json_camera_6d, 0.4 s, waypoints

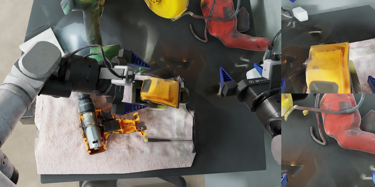R 271 -72 824, -26 -69 67, 96 -13 24, 103. L 16 -18 806, 87 14 46, -12 99 -8, 103. Camera 874, 18 -17 -97
{"right": {"position": [0.271, -0.072, 0.824], "rotation": [0.079, -0.708, -0.701, 0.961, -0.132, 0.241], "gripper": 0.103}, "left": {"position": [0.016, -0.018, 0.806], "rotation": [0.470, -0.014, -0.883, -0.121, 0.989, -0.080], "gripper": 0.103}}

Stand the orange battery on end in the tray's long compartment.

{"right": {"position": [0.271, -0.072, 0.824], "rotation": [0.079, -0.708, -0.701, 0.961, -0.132, 0.241], "gripper": 0.103}, "left": {"position": [0.047, -0.008, 0.840], "rotation": [0.509, -0.038, -0.860, -0.130, 0.984, -0.120], "gripper": 0.092}}
